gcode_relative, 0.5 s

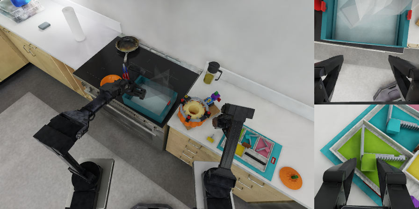R 357 -522 33, 10 -77 -63, -99 -13 -1, 33. L 431 109 303, 43 -19 -88, -39 -92 1, 78. Camera -99 -23 1082, 51 2 -86, 5 -100 1

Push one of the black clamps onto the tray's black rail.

T1 G91 G1 X3.3 Y6.6 Z49.5 A-1.0 B1.4 C1.7 S32.5
T2 G91 G1 X0.0 Y0.0 Z0.0 A0.0 B0.0 C0.0 S78.0
